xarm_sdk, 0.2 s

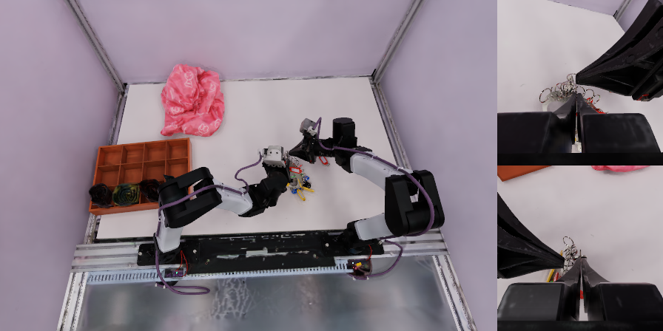R 306 -124 116, 31 88 -34, 94 -34 -1, 3. L 276 -103 109, 92 -38 -14, -31 -88 36, 2. Camera -177 47 947, 47 -2 -89, -5 -100 0
right.set_servo_cartesian([305.8, -123.9, 116.0, -178.8, -69.8, 69.2])
right.set_gripper_position(31)
left.set_servo_cartesian([275.6, -103.3, 109.0, 110.6, -67.2, 48.4])
left.set_gripper_position(18)

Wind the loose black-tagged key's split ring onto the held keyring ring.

right.set_servo_cartesian([304.5, -124.5, 116.9, -178.7, -69.9, 68.9])
right.set_gripper_position(0)
left.set_gripper_position(0)
